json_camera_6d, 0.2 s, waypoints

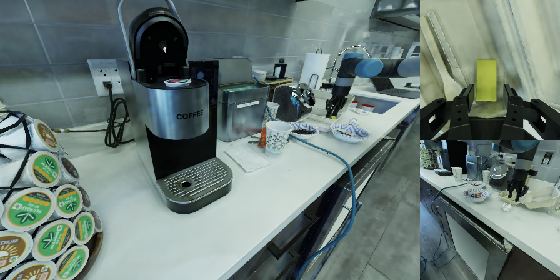R 680 -145 935, 0 88 48, 93 -18 33, 41. Camera 353, 0 -88 -48
{"arm": {"position": [0.680, -0.145, 0.935], "rotation": [-0.375, -0.444, 0.814, 0.927, -0.177, 0.330], "gripper": 0.041}}

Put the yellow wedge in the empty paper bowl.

{"arm": {"position": [0.677, -0.141, 0.936], "rotation": [-0.377, -0.442, 0.814, 0.926, -0.177, 0.333], "gripper": 0.001}}
